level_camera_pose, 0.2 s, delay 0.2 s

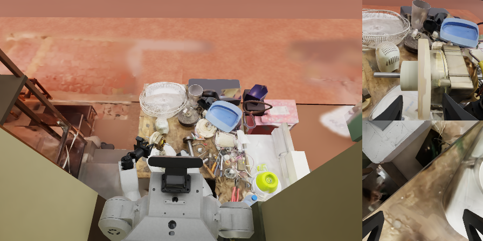R -36 1563 510, -9 98 -17, -75 5 66, 89. L -225 1269 589, 50 44 75, 87 -22 -45, 44. Camera 1623, -2 86 52, 100 2 0
R491891377491598483425505566089 L444817397550544575587478455044

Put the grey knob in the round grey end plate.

R500889386517598499421514560090
